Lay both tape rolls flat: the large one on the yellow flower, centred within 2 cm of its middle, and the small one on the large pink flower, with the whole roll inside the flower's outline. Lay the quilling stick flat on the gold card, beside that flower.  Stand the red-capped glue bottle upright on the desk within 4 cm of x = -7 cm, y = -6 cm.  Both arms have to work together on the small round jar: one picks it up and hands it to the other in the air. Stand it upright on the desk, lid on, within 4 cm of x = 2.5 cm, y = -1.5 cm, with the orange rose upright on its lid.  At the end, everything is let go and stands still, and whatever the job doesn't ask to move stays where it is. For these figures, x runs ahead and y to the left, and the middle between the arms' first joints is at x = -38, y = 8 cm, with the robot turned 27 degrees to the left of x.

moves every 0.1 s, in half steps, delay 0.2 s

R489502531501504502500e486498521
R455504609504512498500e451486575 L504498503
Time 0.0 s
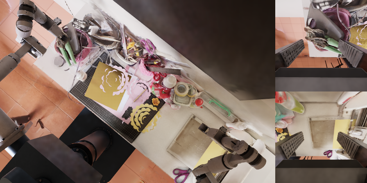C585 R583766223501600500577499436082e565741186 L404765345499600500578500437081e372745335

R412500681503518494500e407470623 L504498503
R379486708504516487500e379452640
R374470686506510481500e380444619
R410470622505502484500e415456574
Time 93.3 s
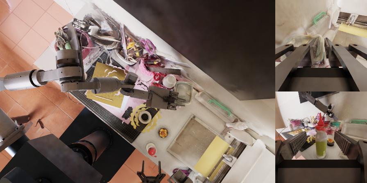C585 R515779191505508600600500495071e557758162 L555773261583554486483500401018e447666277

L494476501
L489478501
L488480502
L490484503
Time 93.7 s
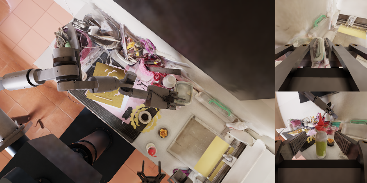C585 R515779191505508600600500495071e557758162 L554769261583554486483500401018e446662277

L494486501
L498492501
hold
hold
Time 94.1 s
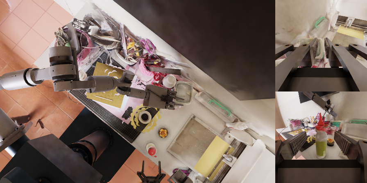C585 R515779191505508600600500495071e557758162 L552766262583554486483500401018e445658276

hold
hold
hold
hold
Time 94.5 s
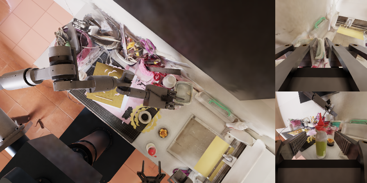C585 R515779191505508600600500495071e557758162 L552766262583554486483500401018e445658277

hold
hold
hold
hold
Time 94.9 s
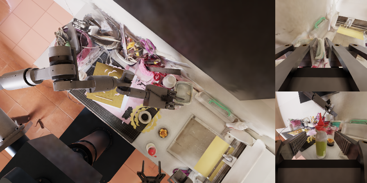C585 R515779191505508600600500495071e557758162 L552766262583554486483500401018e445658277

hold
hold
hold
hold
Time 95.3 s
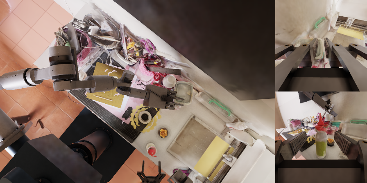C585 R515779191505508600600500495071e557758162 L552766262583554486483500401018e445658277

done
